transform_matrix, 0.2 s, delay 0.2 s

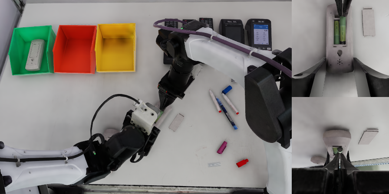R 275 -23 48, -24 18 -95, -55 -83 -1, 2. L 202 34 19, 68 -47 -57, -57 -82 -1, 49. Camera 1 3 703, 42 4 -91, 2 -100 -4
right matrix: 0.797 -0.555 -0.239 0.275 -0.526 -0.832 0.176 -0.023 -0.297 -0.015 -0.955 0.048; gripper: 0.002
left matrix: 0.459 -0.574 0.678 0.202 -0.331 -0.819 -0.469 0.034 0.825 -0.010 -0.566 0.019; gripper: 0.049

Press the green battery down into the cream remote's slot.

right matrix: 0.788 -0.554 -0.270 0.274 -0.534 -0.832 0.149 -0.025 -0.307 0.027 -0.951 0.030
left matrix: 0.459 -0.574 0.678 0.202 -0.330 -0.819 -0.469 0.034 0.825 -0.009 -0.565 0.019; gripper: 0.030
